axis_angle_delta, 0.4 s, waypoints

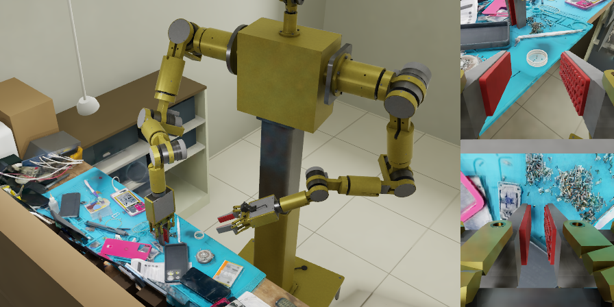R 483 -190 21, -1 0 -100, -98 21 1, 12. L 357 -38 65, 43 -80 -42, -88 -47 -1, 44. Base. Camera 1492 699 1283, -70 -43 -56, -53 85 0

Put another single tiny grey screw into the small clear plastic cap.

right position: -0.1 0.0 -0.2; rotation: -0.08 0.94 0.32 0.1; gripper: 1.3
left position: 0.0 0.0 0.0; rotation: 0.55 -0.76 -0.34 0.1; gripper: 4.6
base: 0.0 0.0 0.0
